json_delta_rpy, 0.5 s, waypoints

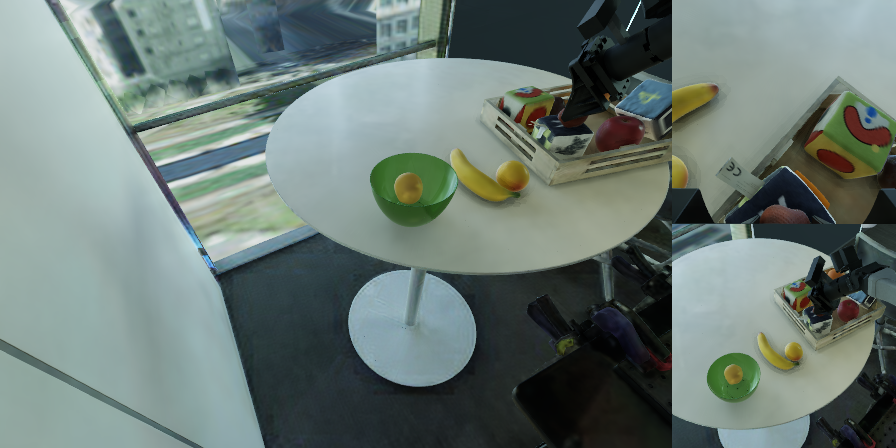R 500 -94 116, 67 19 -72, 43 -89 16, 40. Camera 146 542 457, 66 -24 -72, -43 -90 -9

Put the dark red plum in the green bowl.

{"arm": {"position": {"x": -0.4, "y": 0.2, "z": -0.1}, "rotation": {"roll": 0.2, "pitch": -0.1, "yaw": 0.0}, "grip": 0.79}}
